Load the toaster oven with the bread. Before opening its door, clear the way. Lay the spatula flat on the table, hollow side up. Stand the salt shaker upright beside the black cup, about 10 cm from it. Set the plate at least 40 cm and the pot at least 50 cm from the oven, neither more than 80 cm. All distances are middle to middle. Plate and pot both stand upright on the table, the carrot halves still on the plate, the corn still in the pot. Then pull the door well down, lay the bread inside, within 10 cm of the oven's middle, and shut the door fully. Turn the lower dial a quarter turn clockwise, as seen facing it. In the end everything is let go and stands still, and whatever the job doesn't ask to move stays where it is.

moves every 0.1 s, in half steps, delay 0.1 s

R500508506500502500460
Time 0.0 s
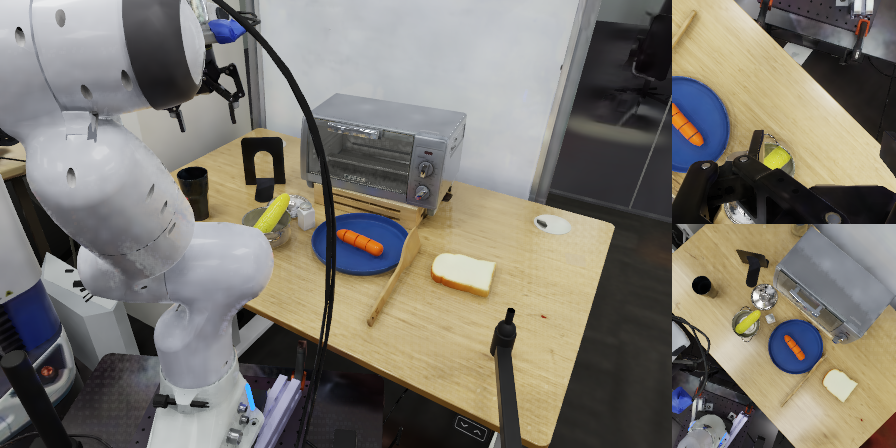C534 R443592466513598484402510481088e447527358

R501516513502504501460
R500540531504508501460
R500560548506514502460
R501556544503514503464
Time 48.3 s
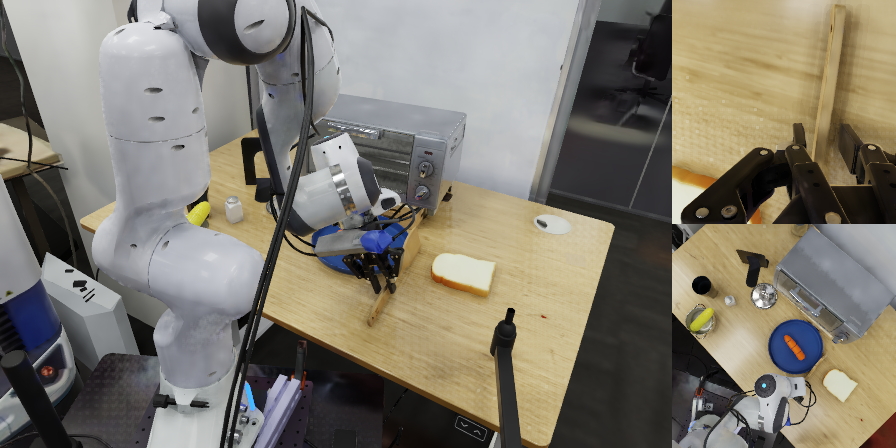C534 R527677453535593486415538537032e466527404

R512518507
R512516507
R511514507
R510512509
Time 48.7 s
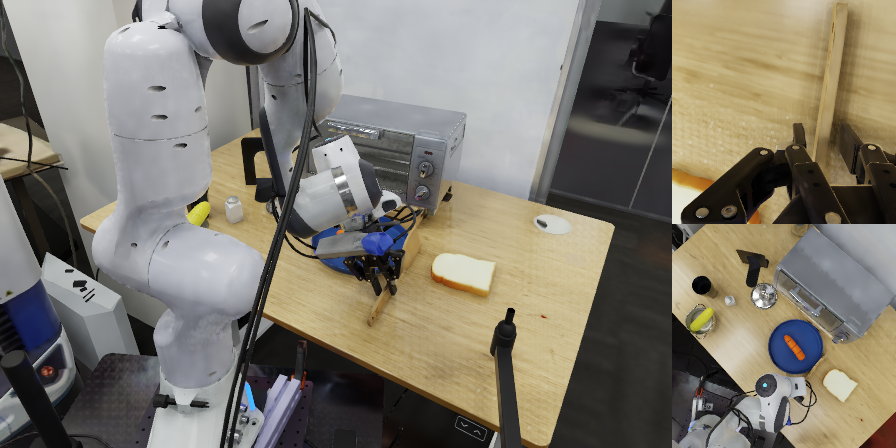C534 R528678453535592486415538537032e466528406

R510512509
R508512508
R509510506
R505508503
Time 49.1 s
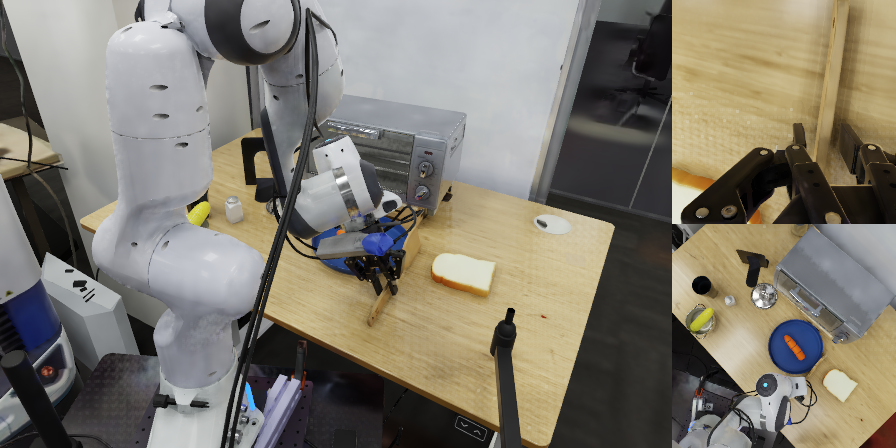C534 R528678454536592486415538537032e467528407

R503504503
hold
hold
hold
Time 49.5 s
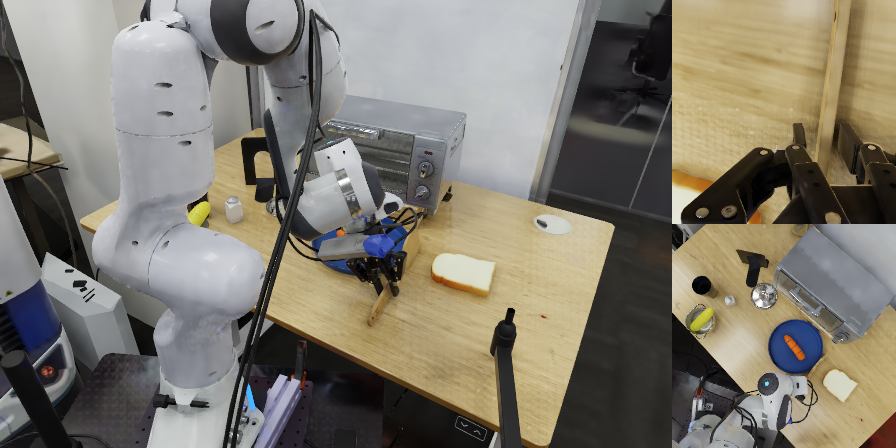C534 R529679454536592485416538538032e468529408

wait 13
R497500497
R497500497
hold
hold
hold
hold
R501500498500500500468
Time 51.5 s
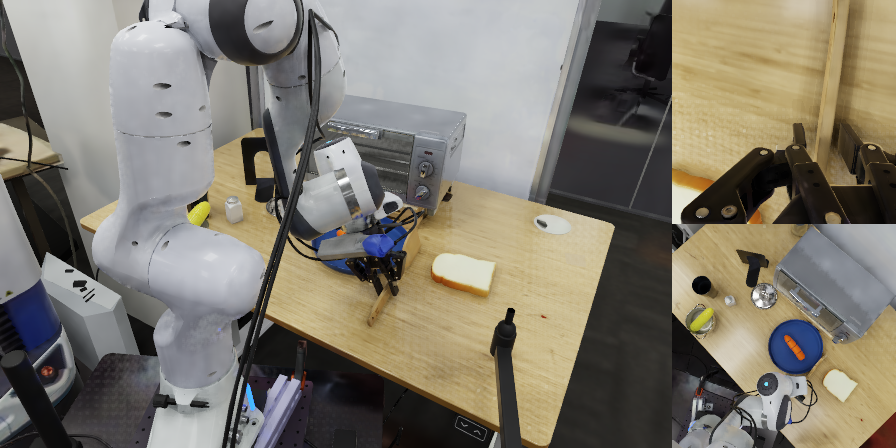C534 R529679454536592486416538538032e467528408

R501500498500500500468
R501500498500500500472
R502500499500500500482
R502500501500500500491
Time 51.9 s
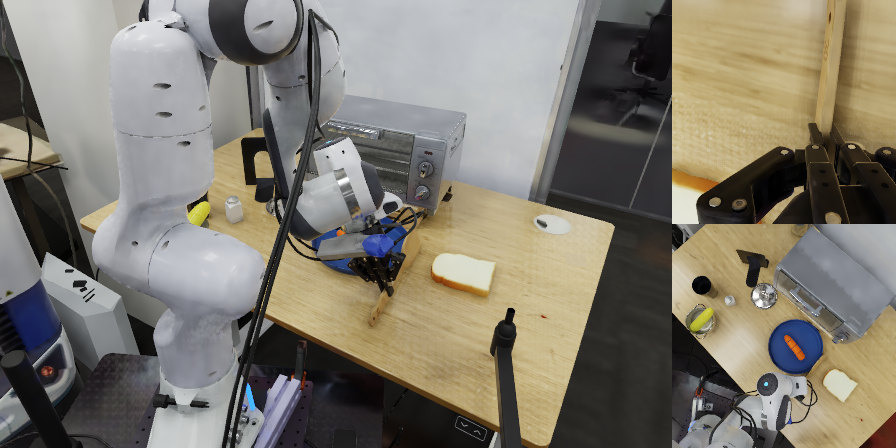C534 R528679454536592486416538538009e467528408

R502500501500500500492
R502500501500500500492
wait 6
R502496499
R501490496
R505472491
R505456483498500499492
R521442468493506494492
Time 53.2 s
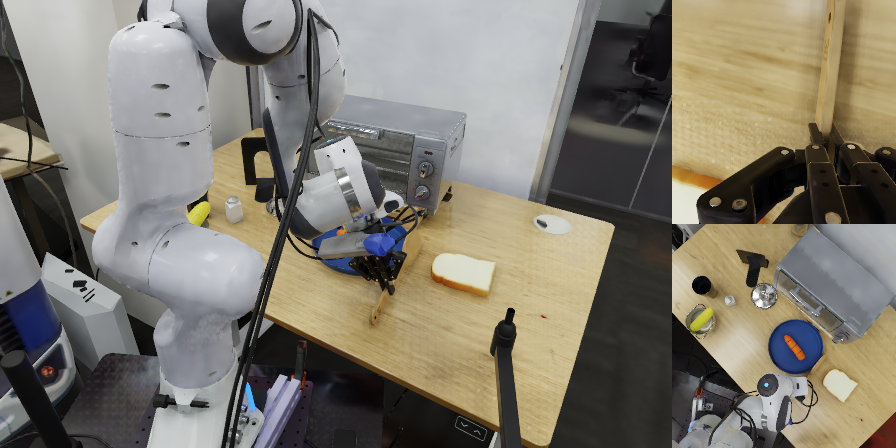C534 R529678454536592486416539538009e467528406

R533436455490510489492
R552446446486516484492
R565460443484518481492
R570474446482518481492
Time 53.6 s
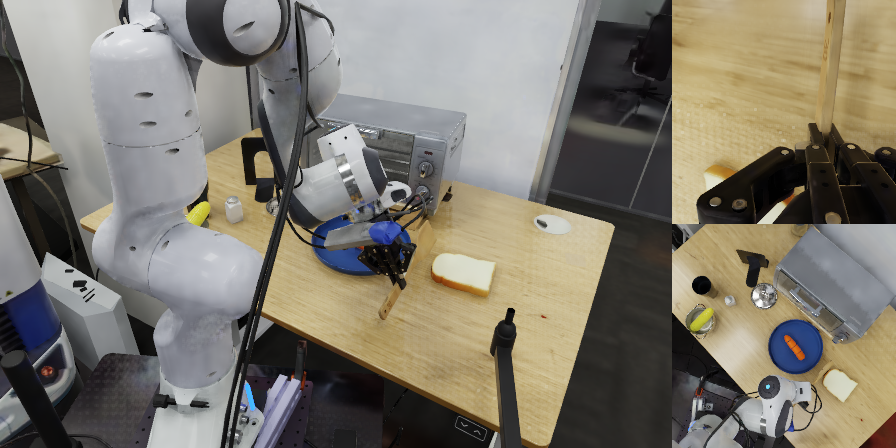C534 R535670448541589480420545540009e464526400

R578488450483518479492
R585496454481518478492
R591504454481520476492
R570510469486516482492
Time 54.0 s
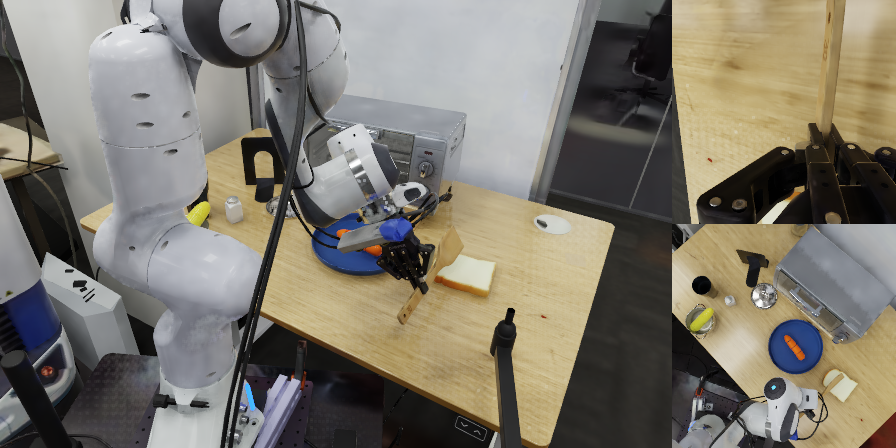C534 R545666440547583469428556542009e465526400

R572512470484516481492
R579512467482516481492
R589510460481518478492
R572512472486514482492
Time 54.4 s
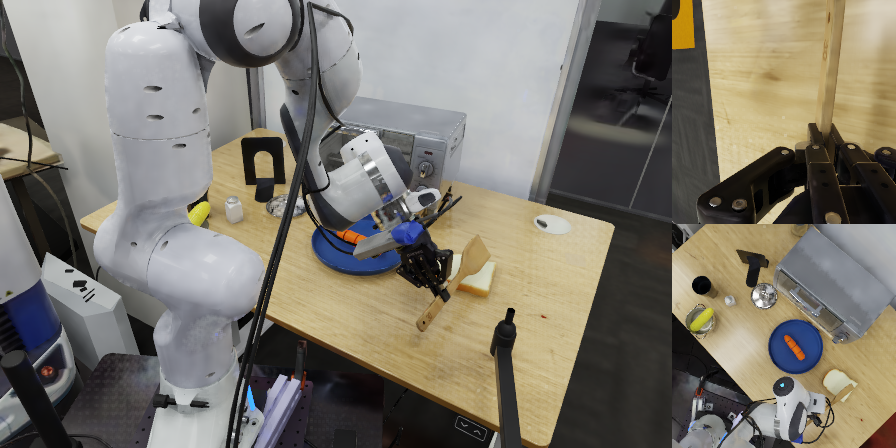C534 R557665433552575459438566543009e469528406

R574520470484516481492
R575524468483516479492
R580526466481518478492
R562524477486512484492
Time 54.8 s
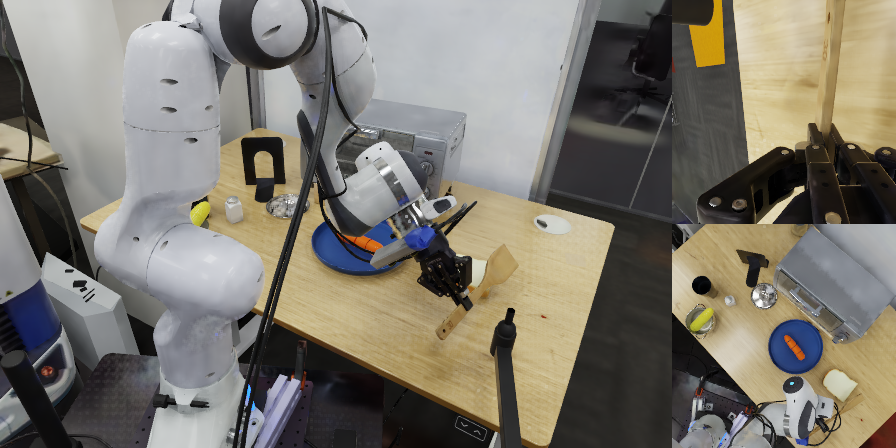C534 R565666428554568451446573542009e473531411

R554534483487510486492
R545538487489510487492
R540538488491510487492
R538538490491508487492
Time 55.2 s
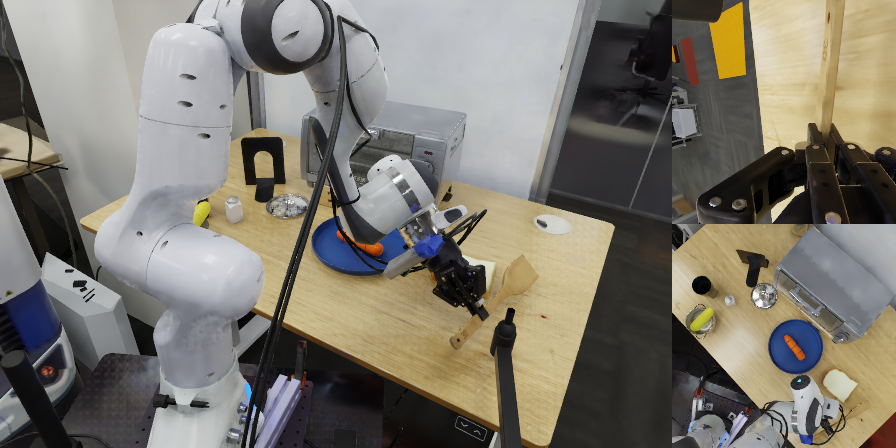C534 R572670425555562444454579541009e477536419

R531530494492506490492
R523530498494504492492
R516528500495502495492
R515528500497502495492
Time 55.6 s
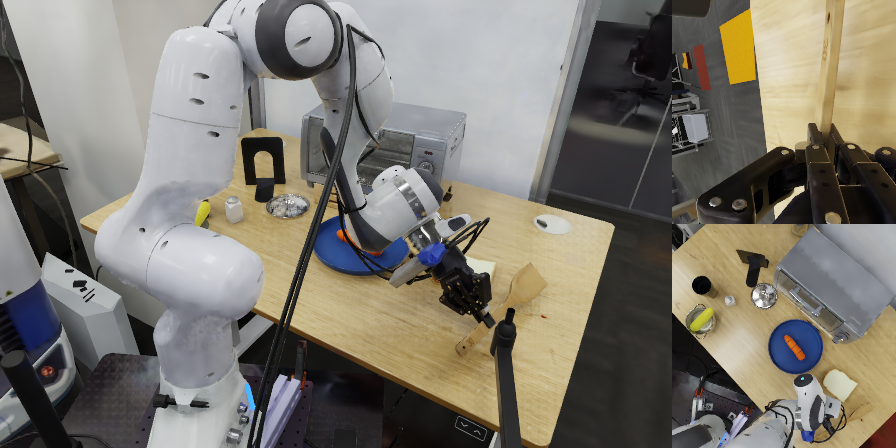C534 R574673424556559442457581540009e479539423

R512530501
R512528501
R510528503
R509528505
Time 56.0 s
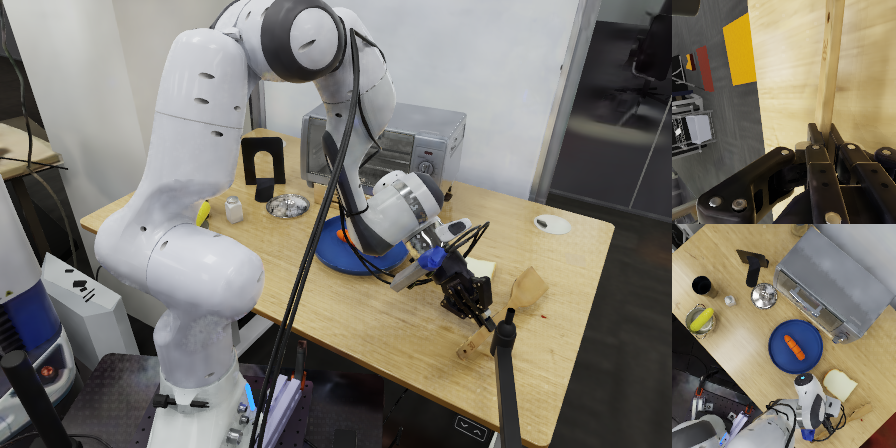C534 R575675423556558441458581540009e480541425

R507524504
R507522506
R507520506
R507518506
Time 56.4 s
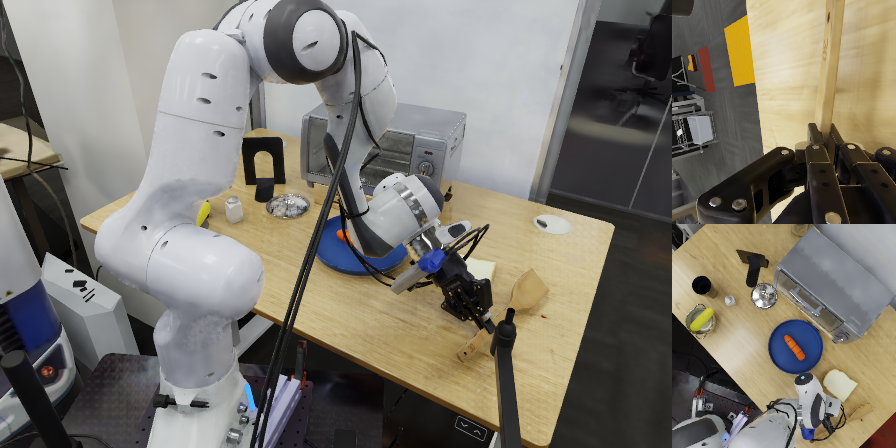C534 R575675423556557440458582539009e481542426

R507518506
R507518506
R505518505
R503514505
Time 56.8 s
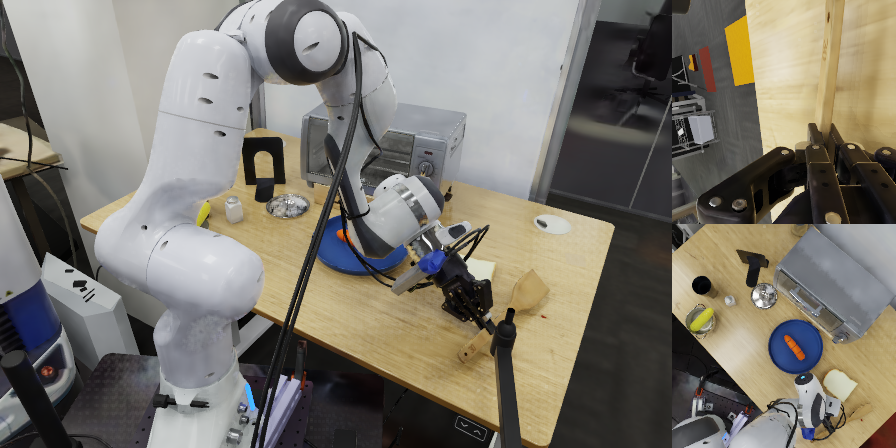C534 R576677423556557440459582539009e482543426

R503510505
R501504502
hold
hold
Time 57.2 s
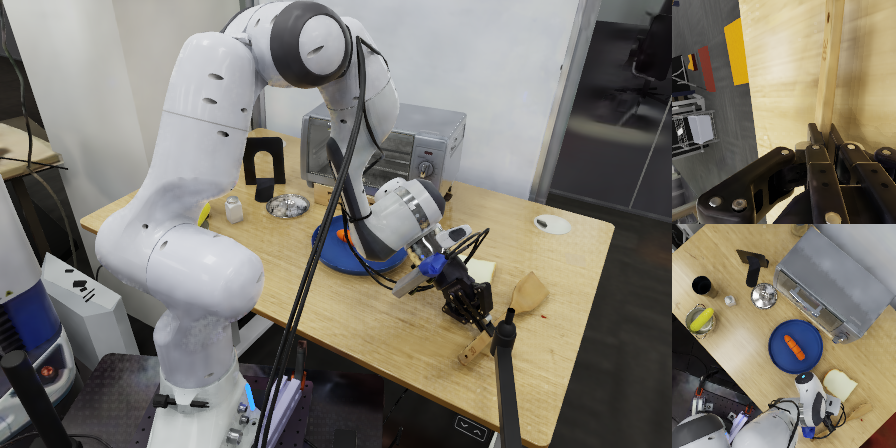C534 R576678424557557441459582539009e482544427

R498496499
R498496501
R498496501
R498496499
R498496499
R498496499
R498496499
R498496499
R498496499
R496496499
R497498497
R497498497
R497500497
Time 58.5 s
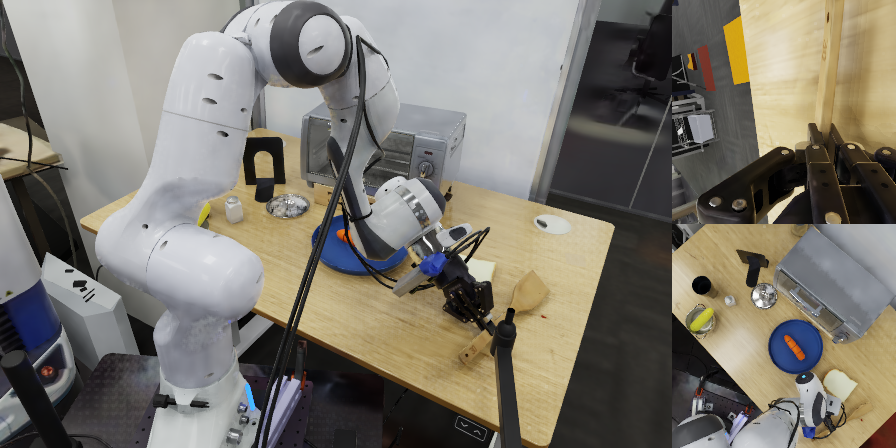C534 R576678424557557441459582540009e482544427

R497500497
R497500497498500501516
R497500497498500499516
R499500498498500499515
R498498499498500499506
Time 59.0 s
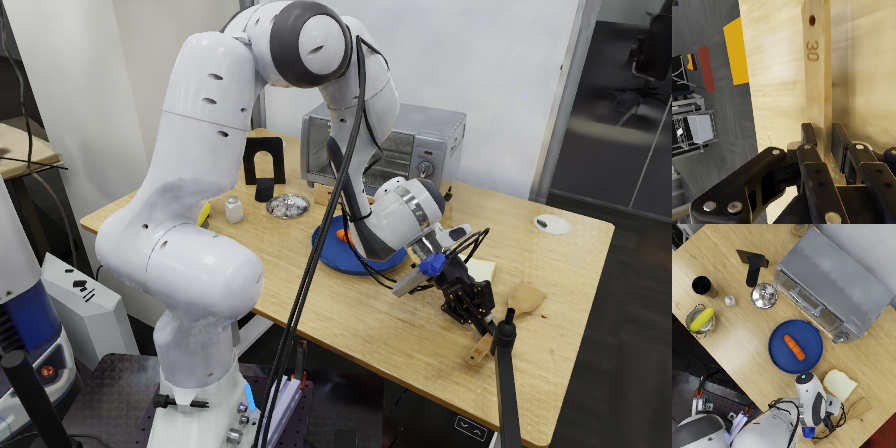C534 R576678424557557441459582540022e482544427

hold
hold
hold
hold
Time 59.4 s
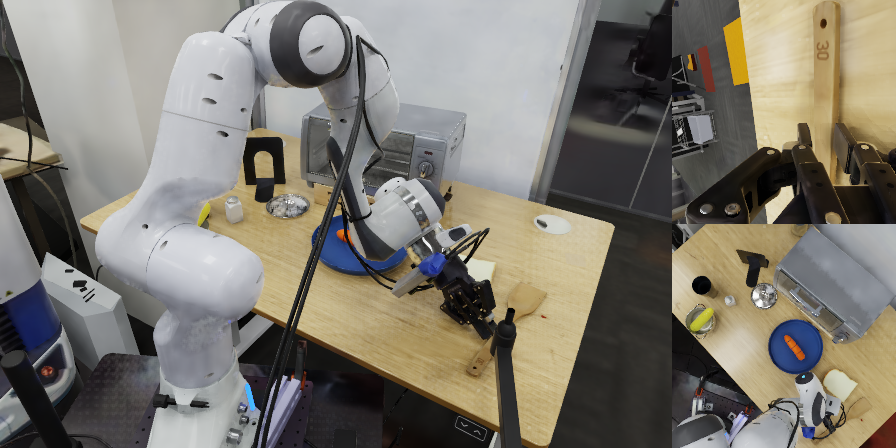C534 R576678424556557441459582540025e482544427

hold
hold
hold
R497496503
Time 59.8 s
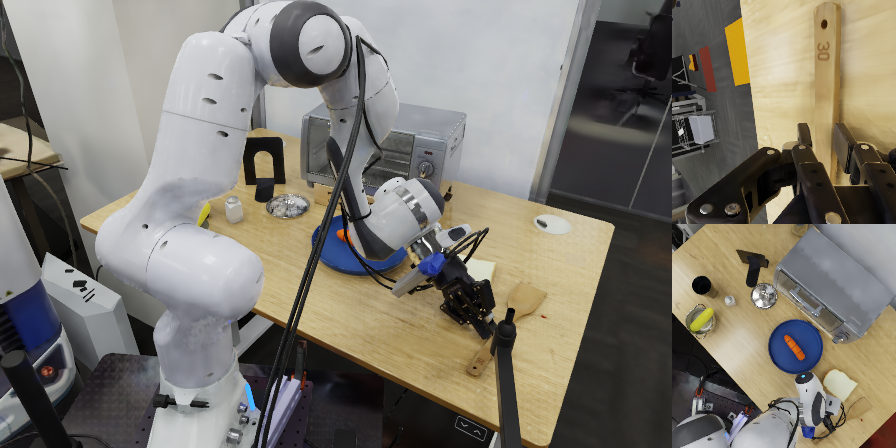C534 R576678424557557440459582539025e482544427

R494494507
R487486517
R479478525501502502500
R472472542508502508500
R471470554515504514500
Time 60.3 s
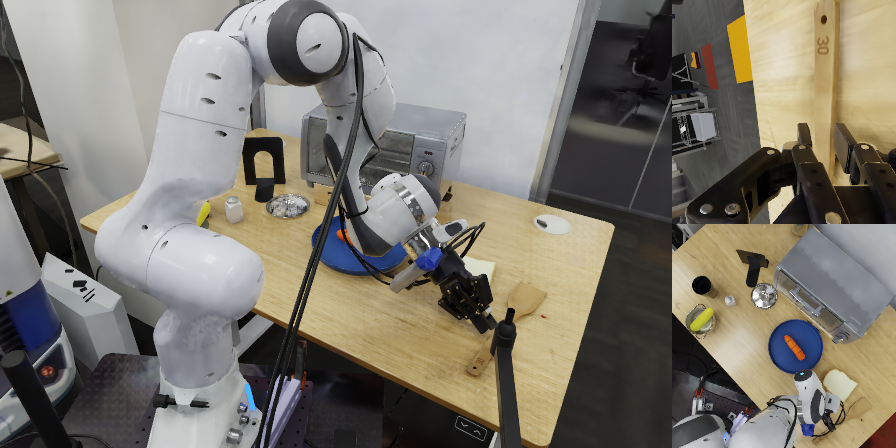C534 R575676427557557441459582539025e481542427

R477472564525506521500
R485476571532506527500
R495482579539506533500
R507486583543506534500
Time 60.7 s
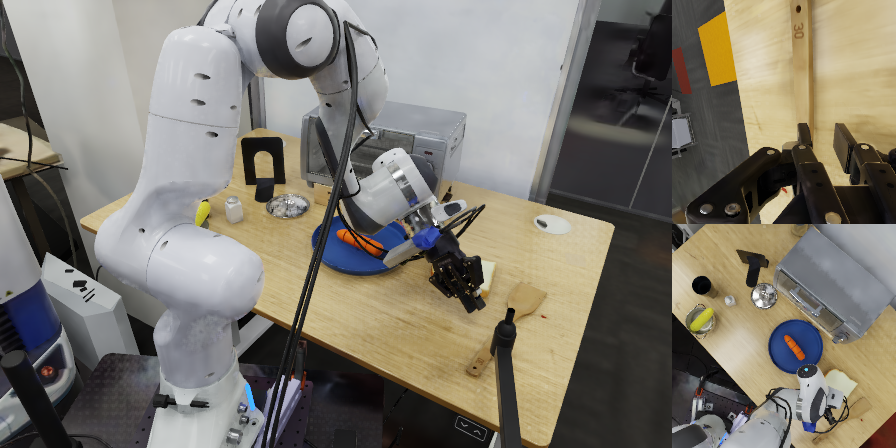C534 R570671436550568446452573548025e478538422

R512490586545506535500
R515494589545504535500
R515496591545504535500
R516496593545504533500
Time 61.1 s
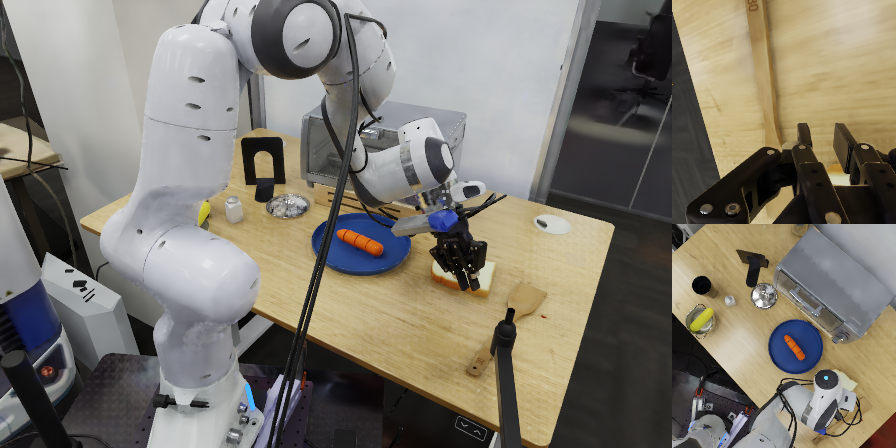C534 R569668448533586461442551563025e479536417

R518496596545506533500
R519496592544506530500
R523500568532504521500
R523508560528504518500
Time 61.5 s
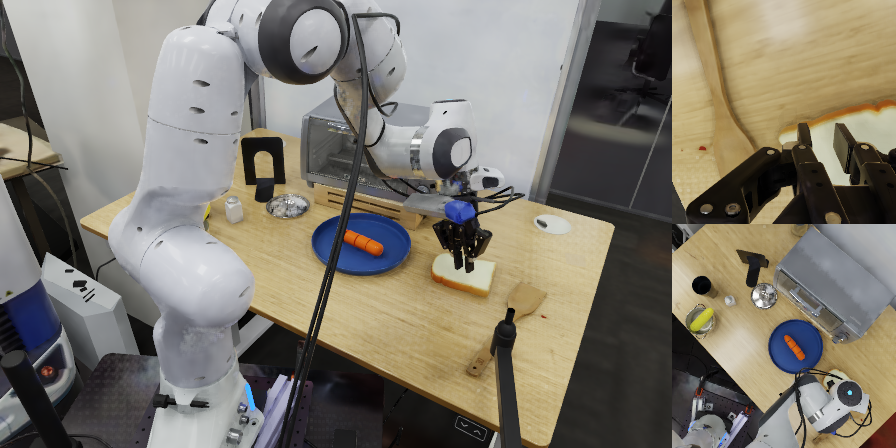C534 R569666461516597480437526573025e482536414

R520518555524504519500
R520522555524504519500
R525522540517504513500
R525526531512504509500
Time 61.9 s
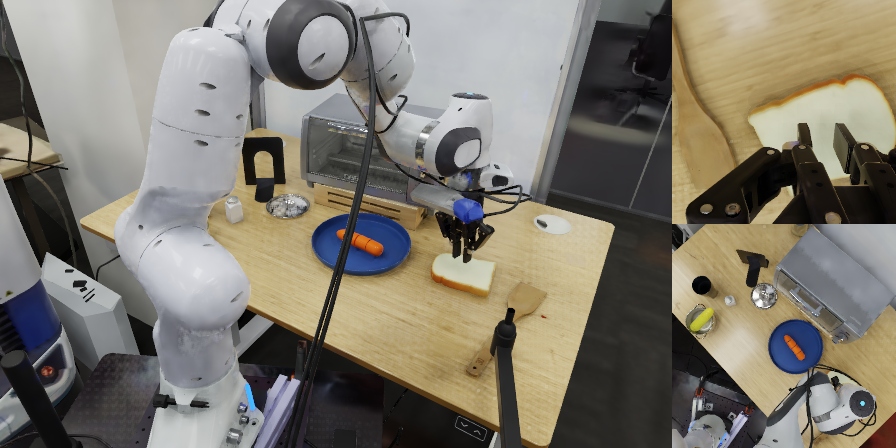C534 R569665468508599492436511576025e484537413

R522530527510504509500
R520532526510506509500
R522532525508506508500
R524528519507504506500
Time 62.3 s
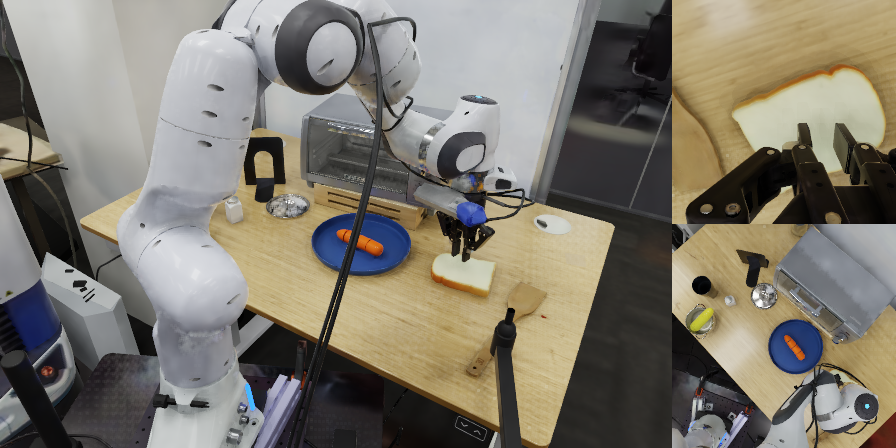C534 R569667471504600496436505576025e486538414

R523530514505504505500
R522532510505504503500
R522532510503504503500
R523526508
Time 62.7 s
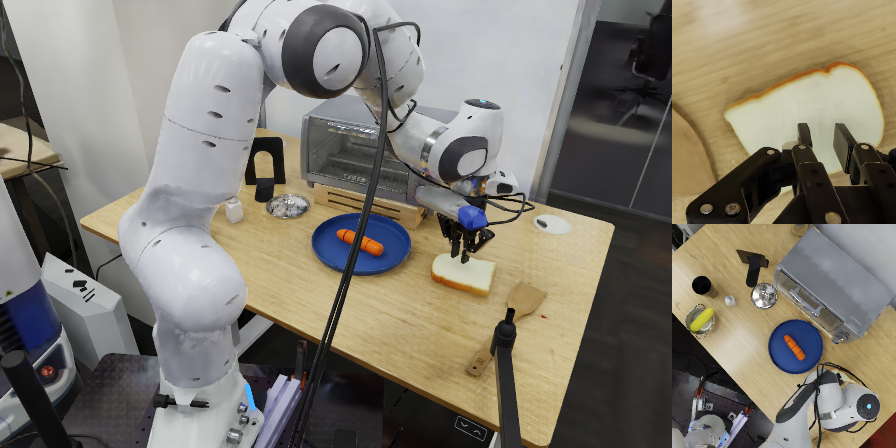C534 R569669471502600497436503577025e488540415

R524522511
R524518511504504501500
R522516510504504501500
R523516508504504501500
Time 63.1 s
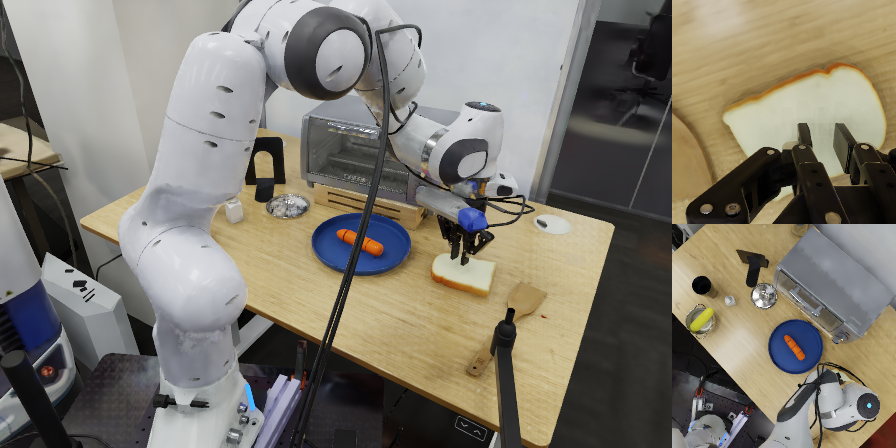C534 R569670472502600497436503577025e488540415

R523516508504504501500
R521516506
R515512506
R509508505
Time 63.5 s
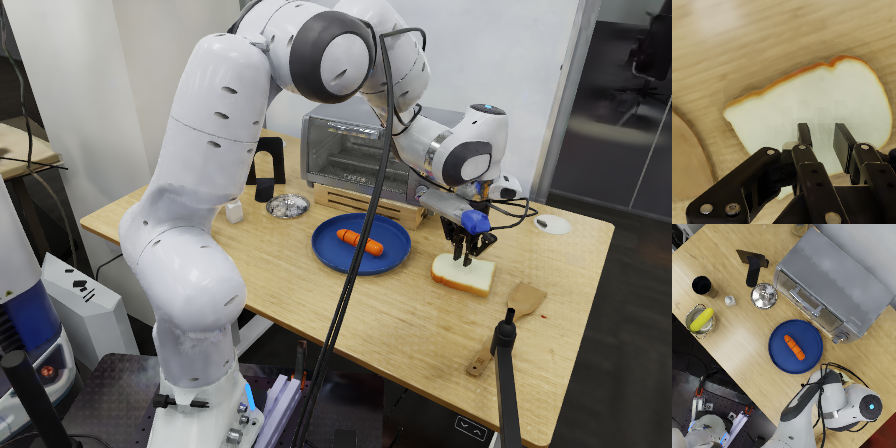C534 R571671472501600498437502578025e490541416

R503502505
hold
R498496501
R498496499
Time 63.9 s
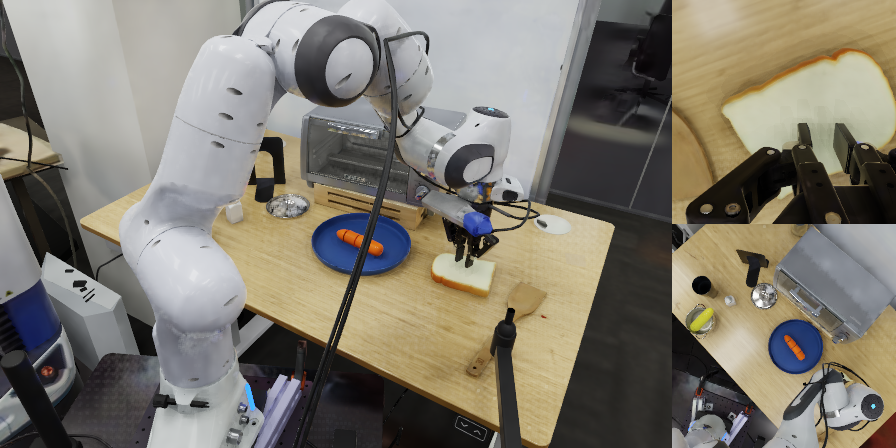C534 R572672473501600499437501578025e491543417

R499496498
R497498497
R497498497
R497498497
R497498497
R497498497
R497498497
R497498497
R497498497
R497498497
R497496497
R499498498
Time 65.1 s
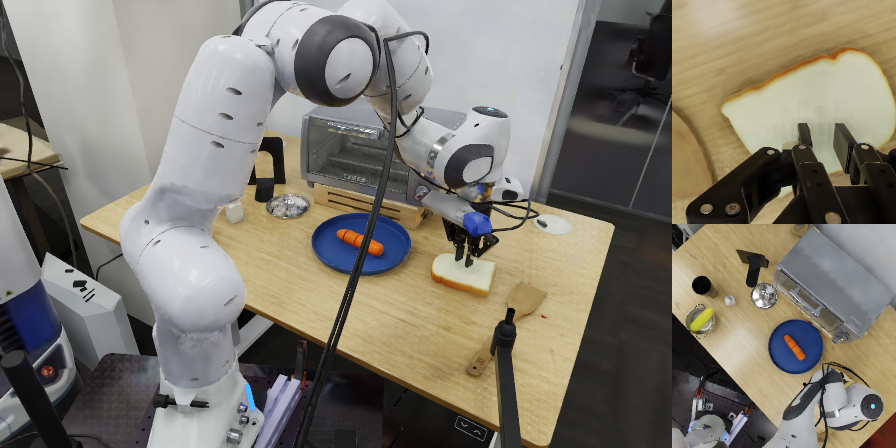C534 R572672473501600499437501578025e491543416

hold
hold
hold
hold
R502508501501500498526
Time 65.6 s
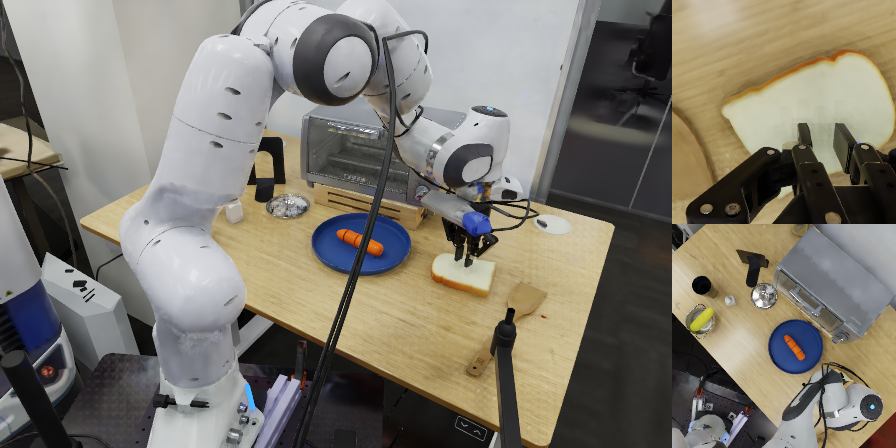C534 R572672473501600499437501578025e491542416

R502514501503500497526
R502528501503500495522
R500534500503500495513
R500538500
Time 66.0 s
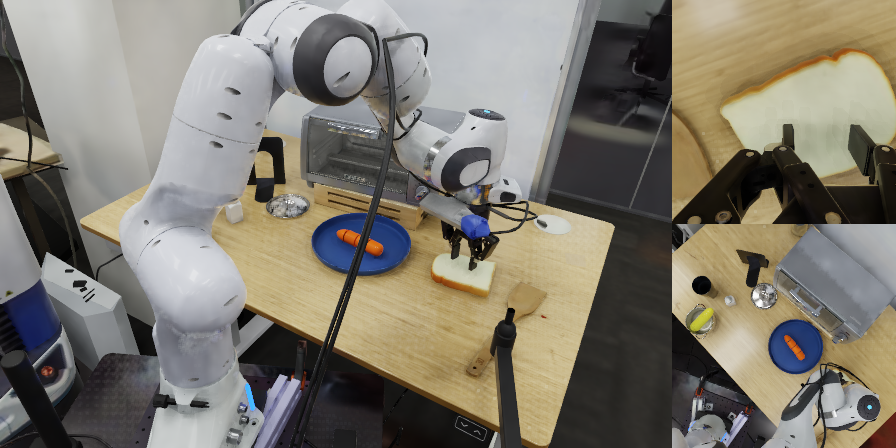C534 R572673473503600500437502578049e491542416

R501532502
R505530503
R507528506
R509530506502500499500
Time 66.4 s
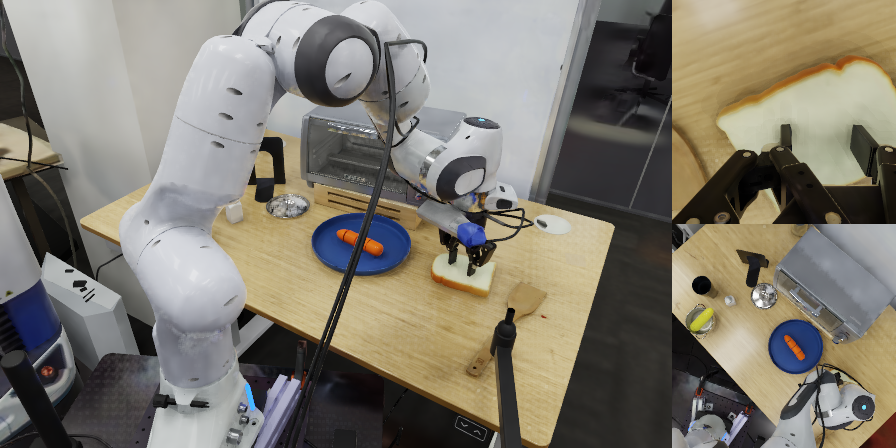C534 R571677472504600501437502578050e491543417

R509532506
R507528506
R507526506
R507524506
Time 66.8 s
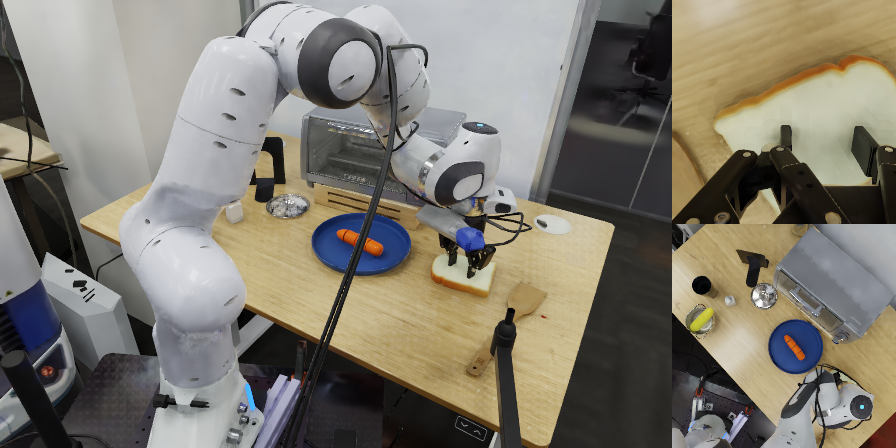C534 R572679472505600502437502578050e492544417

R507524506
R507522506
R507522506
R507520506
R507520506
R507520506
R507518506
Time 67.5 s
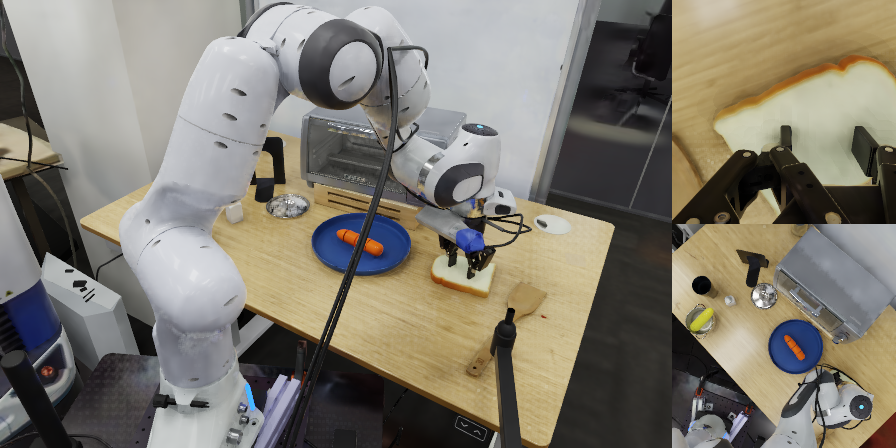C534 R572679472505600502437502578050e492544417

R507518506
R502518501
R497518497499498502500
R482518483497496503500
R468518471497494505500
R448518453494492507500
R426518435494490509500
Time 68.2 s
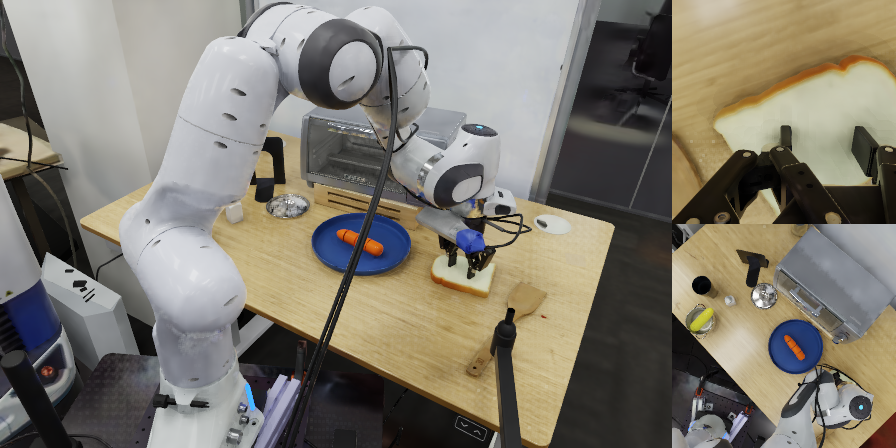C534 R571679472506600503436501577051e492543417

R408518419494488509500
R394518409491486510500
R405518421491488510500
R401520422494486509500
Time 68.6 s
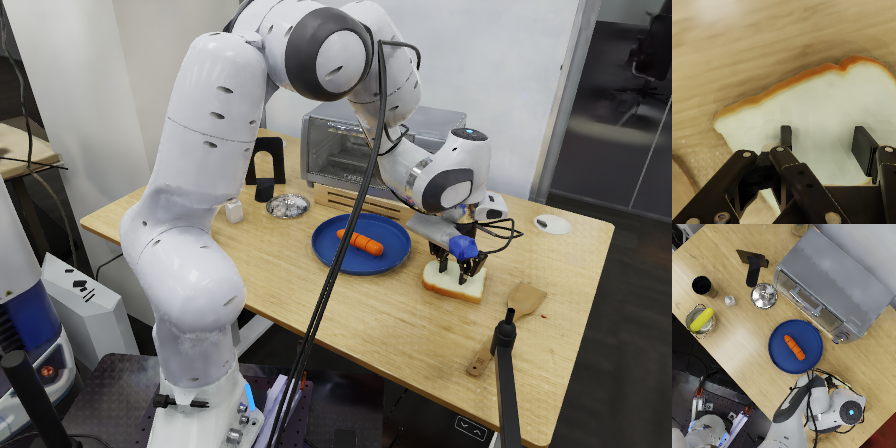C534 R564679466505600502432502574051e488540414

R397520422494484507500
R401518428494486507500
R391518427494486509500
R383518427494484509500
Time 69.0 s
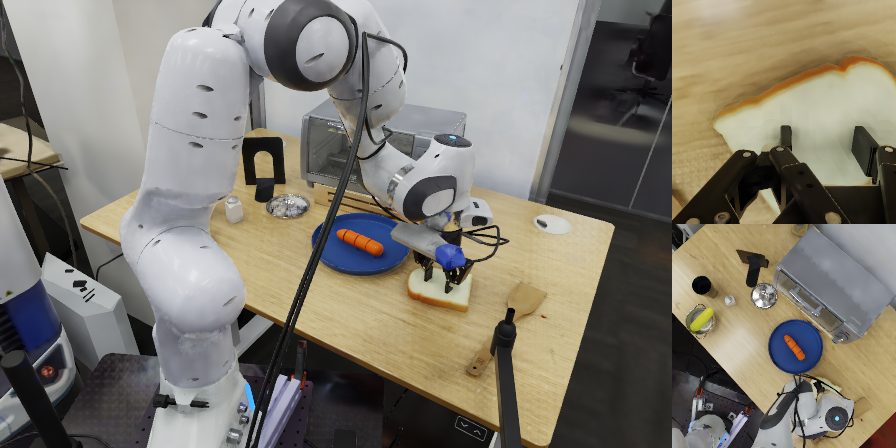C534 R555679459505600502428502570051e483535410

R385518434494484509500
R378518436494482507500
R374518437494482507500
R379518443494482507500
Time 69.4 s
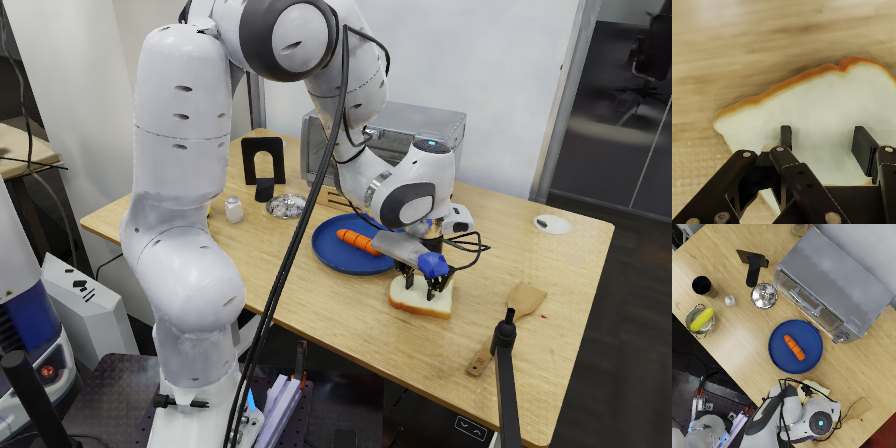C534 R544679453505600503424502565051e477531406

R372518445492482508500
R369518448492482508500
R374518454492482508500
R371518457489482510500
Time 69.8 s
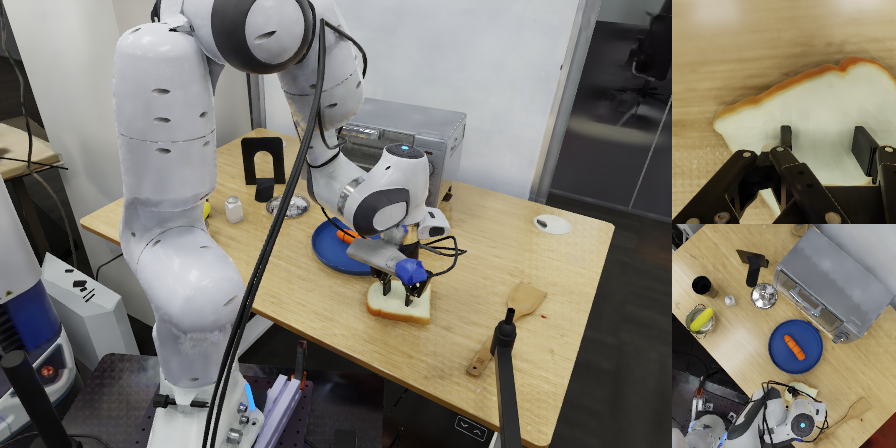C534 R532679449504600503419502559051e471528402

R366518458487480511500
R374518460485482510500
R371518463482482512500
R366516466480482513500
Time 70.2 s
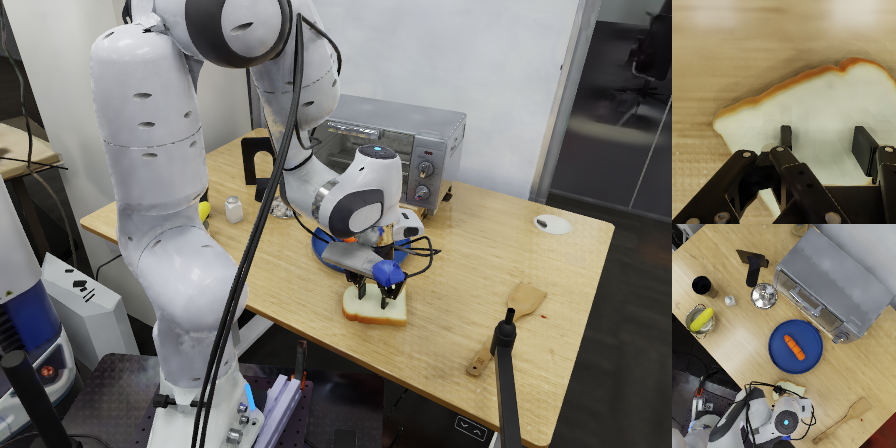C534 R519679446503600501414502551051e465526399

R370516467480484513500
R368516469478484513500
R365516470478484513500
R373516472478484511500
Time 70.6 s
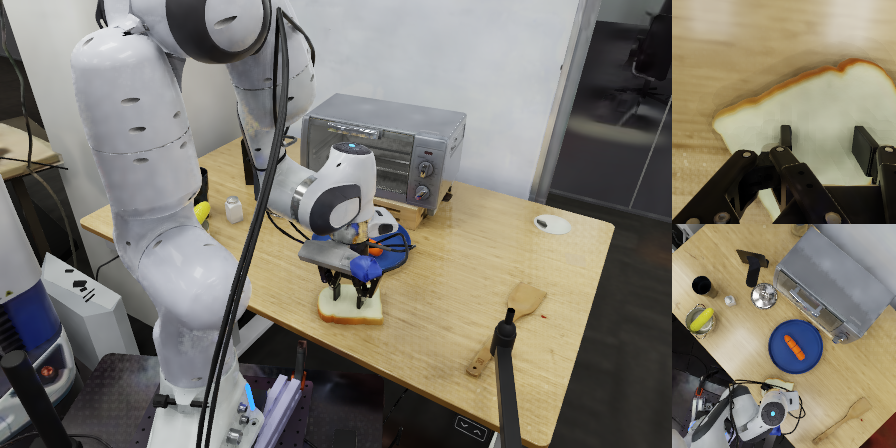C534 R505679446500600496410501544051e459524397

R372518476479484509500
R370518482481482509500
R379518482481484507500
R376518490483484508500
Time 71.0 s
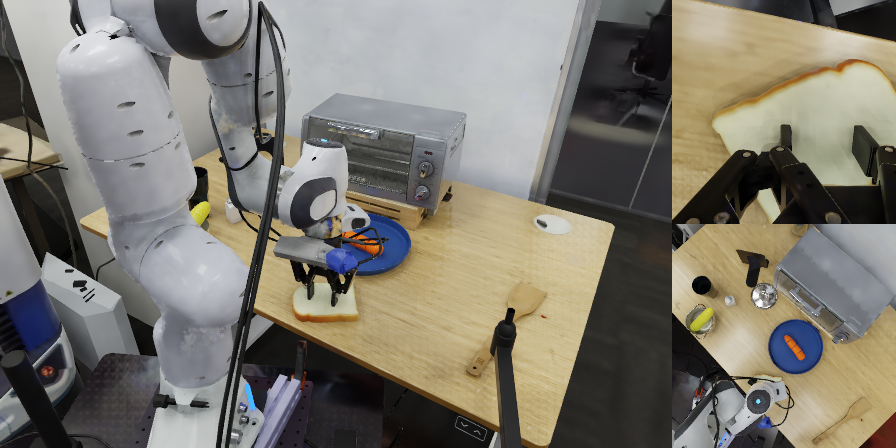C534 R490679448499600491406502534051e453523395

R377518496486482507500
R385518498486484507500
R383518504488484505500
R384518508491482504500
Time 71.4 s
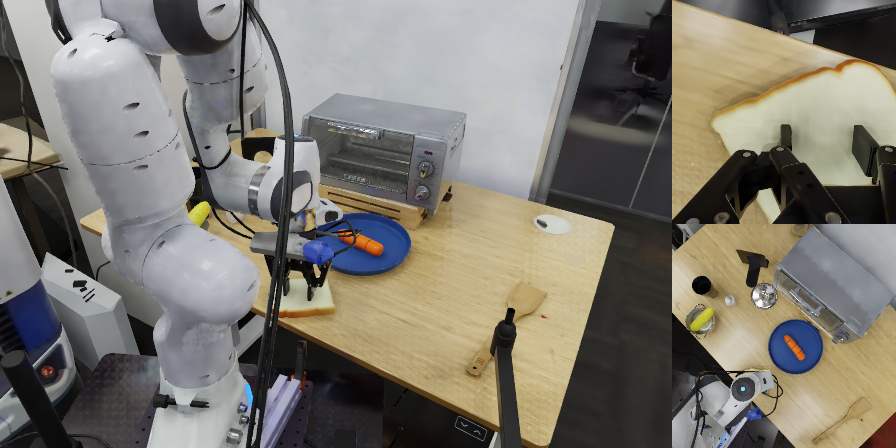C534 R478679452499599490403501525051e450523395

R392518508491484504500
R389518512493484502500
R388518515493482502500
R399518514495484503500
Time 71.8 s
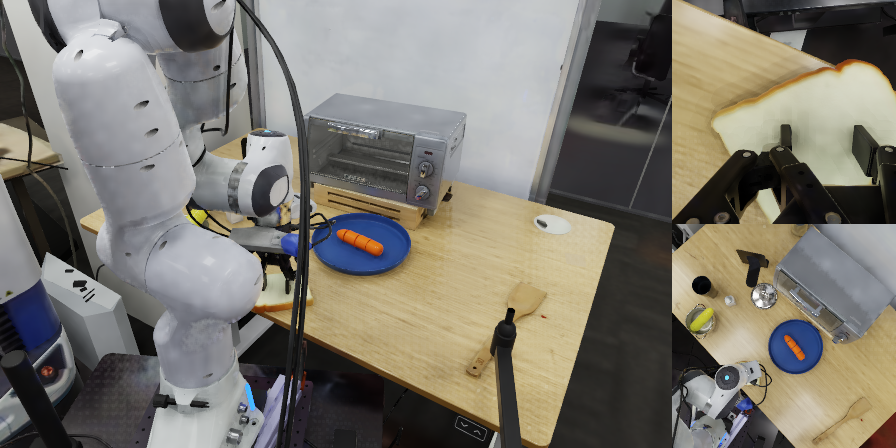C534 R467679456500599490401501517051e448523395

R396518518495484503500
R395520519498484501500
R410520517498488501500
R415520516497490503500
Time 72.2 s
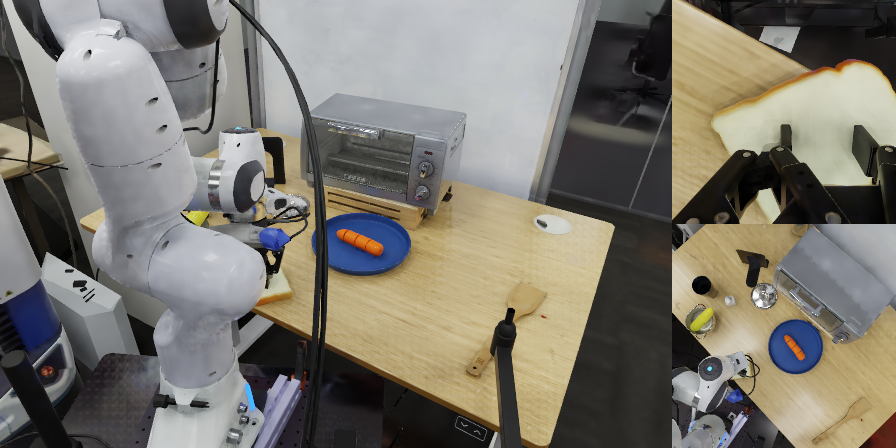C534 R453679460502600491400502506051e445523396

R422520514497490503500
R426518513497492503500
R437518510497494503500
R442518507497494503500
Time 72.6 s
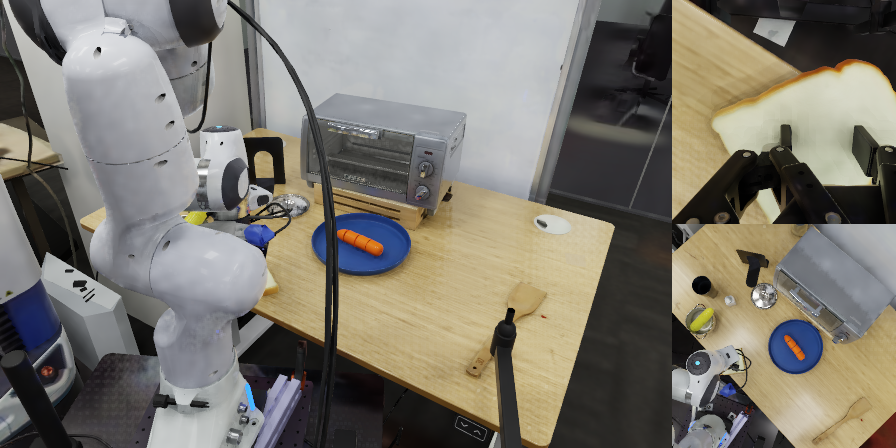C534 R446679462502600493400502501051e444524397

R448518507497496503500
R451518505
R451518504497498503500
R453518504497496503500
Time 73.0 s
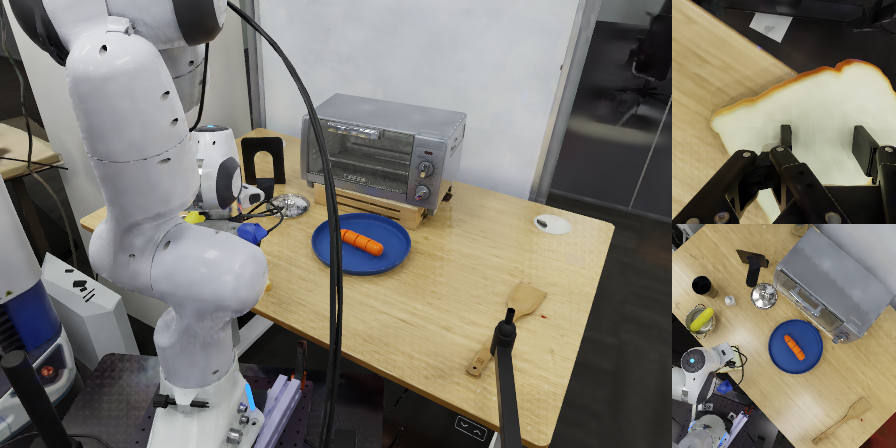C534 R443679464502600493400502498051e444524398

R458518501
R458518501
R458516501
R461516500
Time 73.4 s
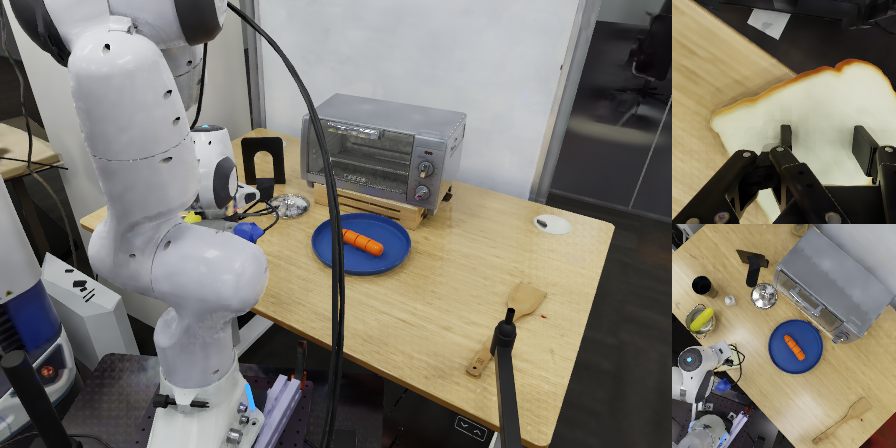C534 R440679465502600494400502496051e444524398

R465516499
R468518496
R472518495
R472516495
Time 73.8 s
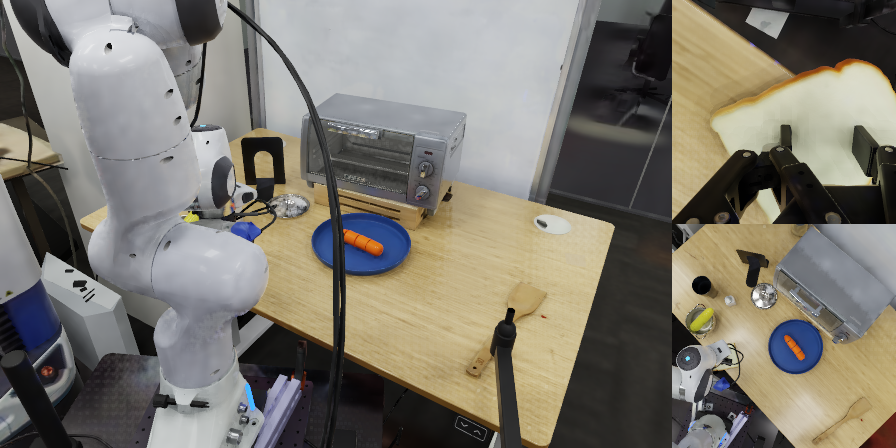C534 R439679465502600494400501496051e444524399

R472516495
R472516495
R472516495
R472512495496500501478
R472508495496500501478
R476492498496500501481
R485472496494502500491e486496467
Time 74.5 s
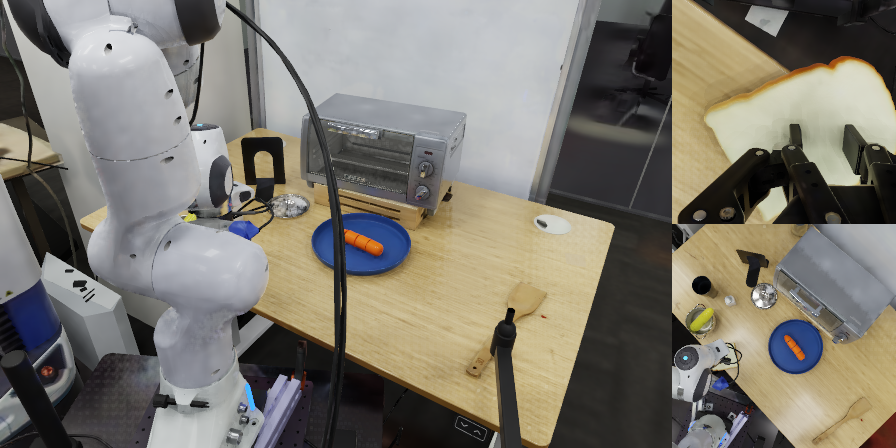C534 R438679465502600495400501495033e443524398

R504456507495504497500
R521440522496502493500
R543440541499502487500
R565446553500504484500
